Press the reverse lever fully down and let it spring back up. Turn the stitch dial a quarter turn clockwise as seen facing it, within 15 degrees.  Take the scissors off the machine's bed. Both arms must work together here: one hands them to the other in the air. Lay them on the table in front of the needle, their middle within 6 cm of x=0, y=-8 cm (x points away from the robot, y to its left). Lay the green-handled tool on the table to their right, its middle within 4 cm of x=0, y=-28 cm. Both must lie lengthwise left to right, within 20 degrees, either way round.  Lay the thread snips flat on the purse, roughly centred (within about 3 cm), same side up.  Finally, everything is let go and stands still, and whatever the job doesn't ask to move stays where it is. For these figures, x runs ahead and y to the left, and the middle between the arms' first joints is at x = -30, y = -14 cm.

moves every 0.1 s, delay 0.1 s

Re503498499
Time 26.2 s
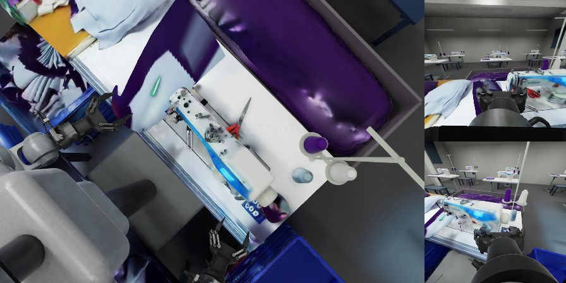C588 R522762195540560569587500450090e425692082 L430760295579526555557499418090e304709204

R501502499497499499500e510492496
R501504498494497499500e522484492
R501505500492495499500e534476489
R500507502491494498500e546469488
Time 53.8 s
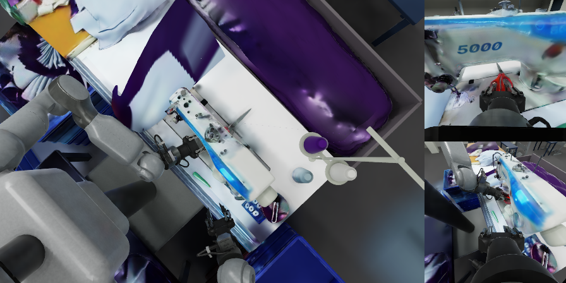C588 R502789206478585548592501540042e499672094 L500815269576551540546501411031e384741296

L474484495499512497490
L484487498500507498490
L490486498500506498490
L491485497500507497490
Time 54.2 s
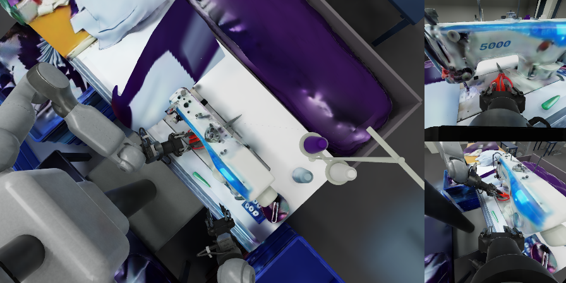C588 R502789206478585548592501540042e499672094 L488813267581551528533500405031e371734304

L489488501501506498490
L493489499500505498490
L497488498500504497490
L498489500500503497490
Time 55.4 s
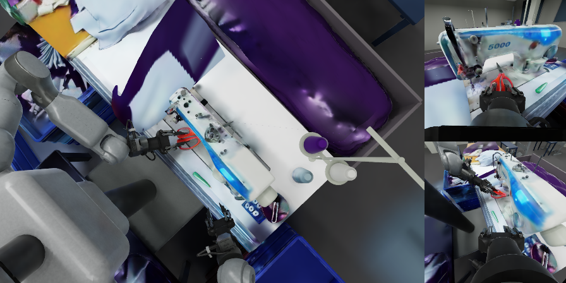C588 R502789206478585548592501540042e499672094 L478811268584551519522500402031e361728309

L507491499
L507491499
L505493500
L504495500
L503497500
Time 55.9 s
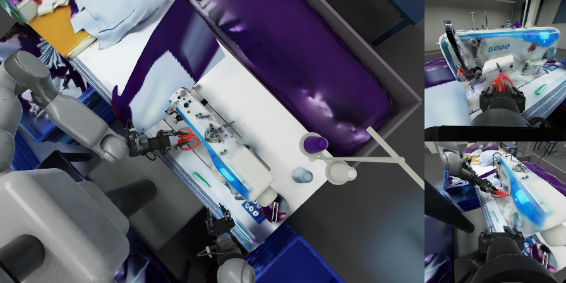C588 R502789206478585548592501540042e499672094 L480809268585550518521500402031e361727309

hold
hold
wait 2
R490500511500498500500 L485497501500507500490
R481499522500496500500 L471494503501514500490
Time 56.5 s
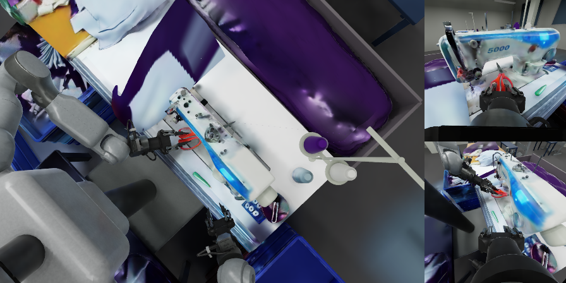C588 R502789207479585548592500540042e501672096 L479807266587548514517499401031e359725310

R480498520501495501500 L472498507501510502490
R480499521501495501500 L482499502500511501490
R478500524500496500500 L486497498500515500490
R479499520500496500500 L486501506501510501490
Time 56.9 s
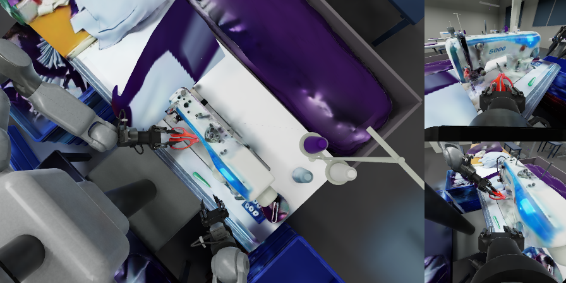C588 R494789216477585547589500545042e507674101 L470806267587549497497499400031e351715315

R478499520500495501500 L487500506501510501490
R478501524500495501500 L485499503500514501490
R480500520500496500500 L487501508501510501490
R479499520500496500500 L488501509501510501490e488488501
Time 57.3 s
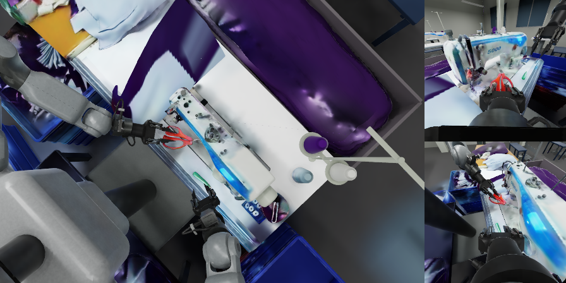C588 R487788224474585546587500549042e514676109 L466805268586549485483500402031e347708317

R476499524500495500500 L485500504500515501490e487487501
R480499521500495501500 L488501510501510500490
R479499521500495501500 L490500511501510500490
R479500524500496500500 L486499505500514501490
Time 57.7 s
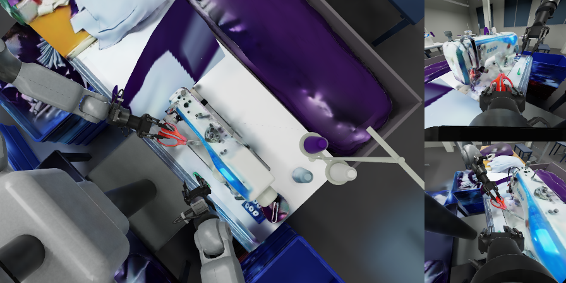C588 R480788232471585544584501554042e521679119 L461804269582549469465500406031e343704318

R482500519501496500500 L489501510501509501490
R481501520500495500500 L488501509501510501490
R479502524500495500500 L484500505500515500490
R484501520501496500500 L489501510501509500490
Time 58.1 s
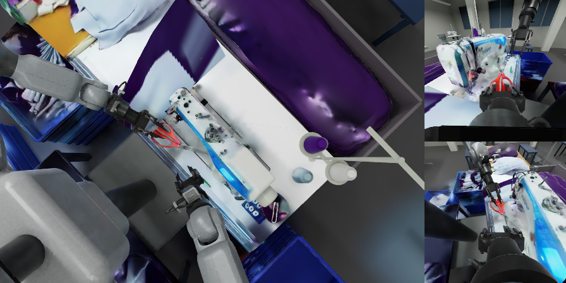C588 R473788240469585543582500558042e527681130 L457803269574549454448499415031e343700319

R484503518500497500500e512499535 L489503511501508501490
R484505519499497500500e512498540 L487501504500511501490
R483503521500495500500 L490501508501510501490
R490502514500497500500 L494501506501506501490
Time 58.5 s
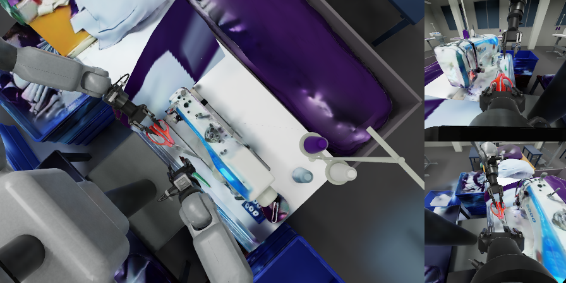C588 R466789248467585541579501561042e531683143 L452802271566549444435500424031e344698320

R493503511 L494501504500505500490
R493504510500498499500e505495524 L493501503500505500490
R492504510e505492526 L494502504501504501490
R495503508 L495501503500504501490
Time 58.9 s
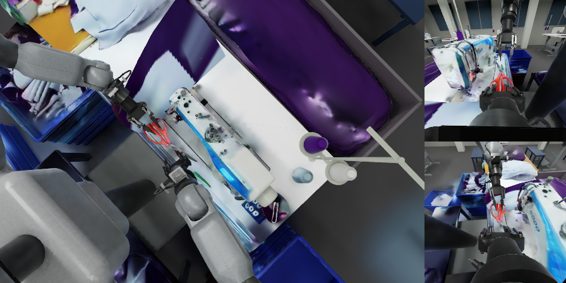C588 R462790253466585541577500564042e533683153 L450802273561550438429500430031e345698320

R496502507500499500500 L495501502500504501490
R496502506 L496502504e498503498
R497502506500499500500e502491518 L496502503500502500490e498503498
R496502505e502488520 L495502503500502500490
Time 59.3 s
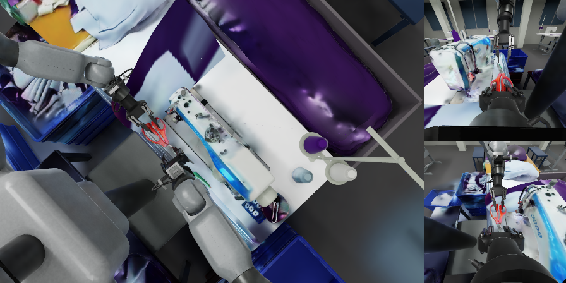C588 R460790255465585540577501564042e534682158 L449801273558550435425500434031e345698320

R499503505 L495502503500503501490
R499502503 L498501502
R501501501 L501501503
R501501500e500495505 L500501502
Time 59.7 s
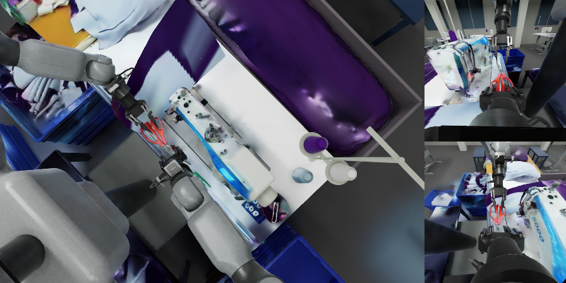C588 R459790257465585540576500565042e534679163 L448802273555550433423500436031e345698321

Re500495505
R502501500
hold
hold
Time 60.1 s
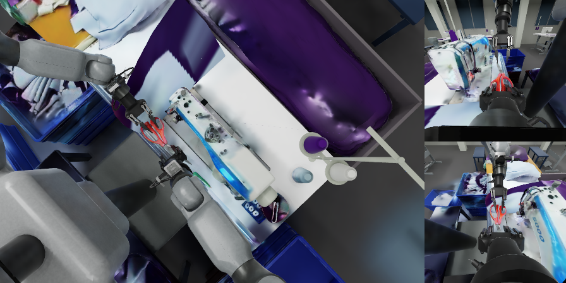C588 R459790257465585540576500565042e534678164 L448802273555550433423500436031e345698321

hold
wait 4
R496510506
R493517510
R491519510
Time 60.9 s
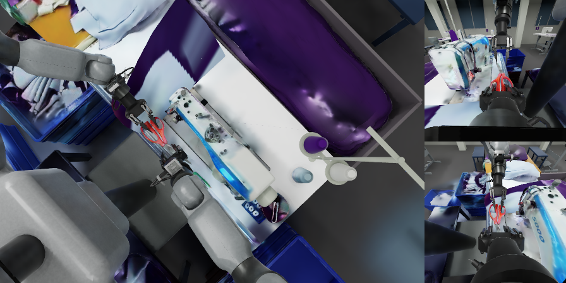C588 R458794259466585540576500565042e534679167 L448802273556550433423500436031e345698321

R492515508e498505524
R494513507e498501522
R496510504
R497507504
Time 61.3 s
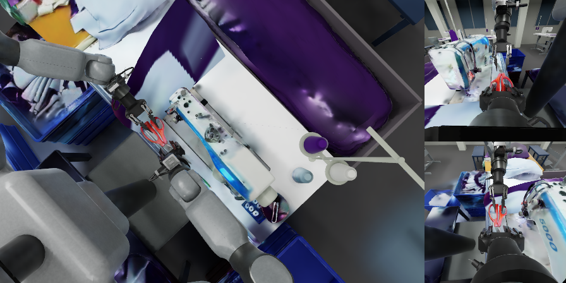C588 R456798261466585540576500565042e534682174 L448802273556550433423500436031e345698321

R496507503
R496507503
R496506503
R496506503e498499512
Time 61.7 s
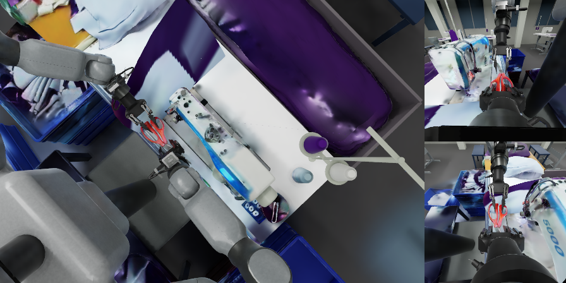C588 R455802262466585540576500565042e533683177 L448802273556550433423500436031e345698321

R497505503e498498512
R499504501
hold
hold
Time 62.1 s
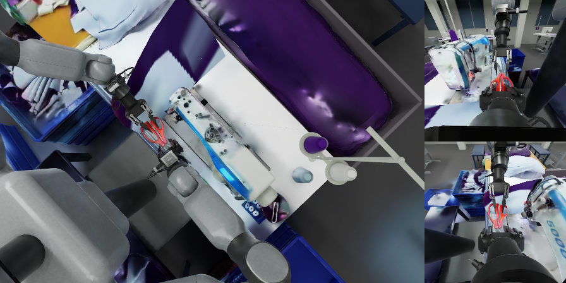C588 R454803263465585540576500565042e533683180 L448802273556550433423500436031e345698321

hold
hold
R499500500500500500460
R500500500500500500460
R500500500500500500468
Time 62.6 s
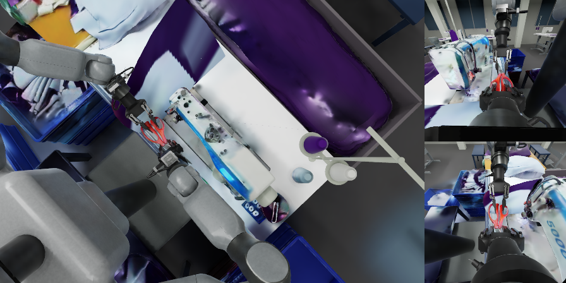C588 R454803263465585540576500565031e532683180 L448802274556550433423500436031e345698321

R500500500500500500469
R500500500500500500469
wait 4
L500500500500500500515
L500500500500500500515
L500500500500500500513
hold
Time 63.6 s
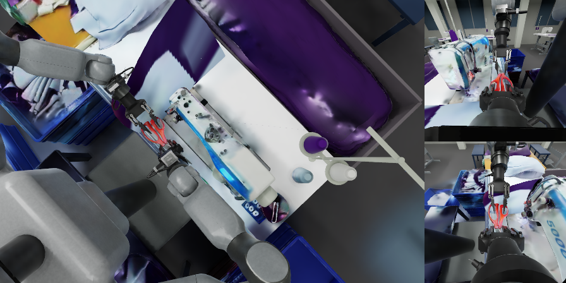C588 R454803263466585540576500565032e532683180 L448802273555550433423500436044e345698320

hold
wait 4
L493491507
L487482514
R501508498 L482477520
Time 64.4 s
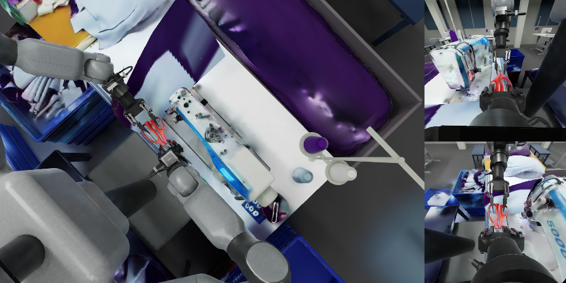C588 R454803263466585540576500565032e532683180 L446800275555550433423499436045e343696320

R502517497 L481476518
R503523495 L480478517
R502522494 L482480515
R502520493 L485483513
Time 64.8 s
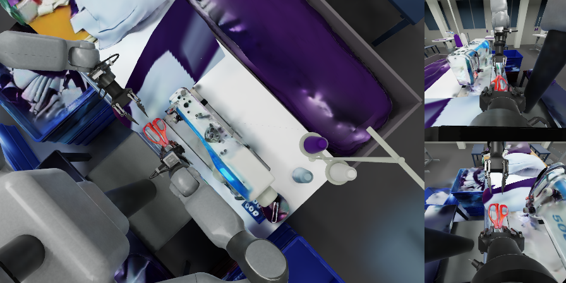C588 R456809263466585540576500565032e532686180 L437791282555550433423499436045e335689318

R502517493499499500490 L488486510
R502514494 L491488508
R502511496 L493490506
R501509496 L495492505
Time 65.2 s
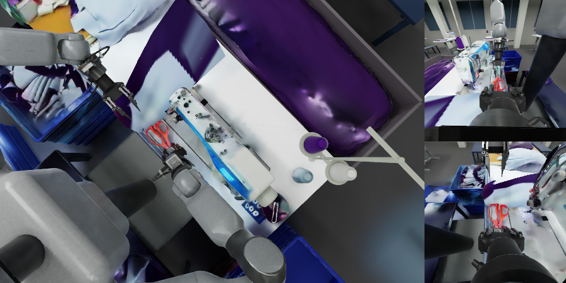C588 R457815260466585540576500565032e531689181 L431786287555550433423499436045e329685316

R500507497 L496493504
R500504498 L498495503
R499505499 L500497501
R499506499 L501498500
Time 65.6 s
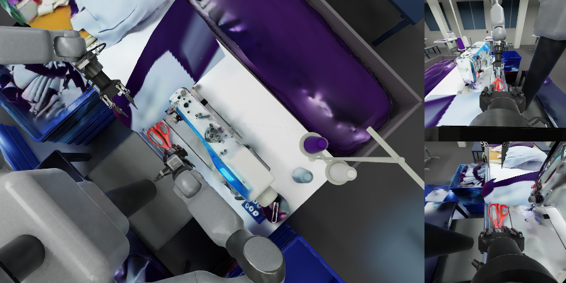C588 R457817260466585540576500565032e531690181 L430785288555550433423499436045e328684315

R499507499 L501498500
R499507500
R499506500
R499503499
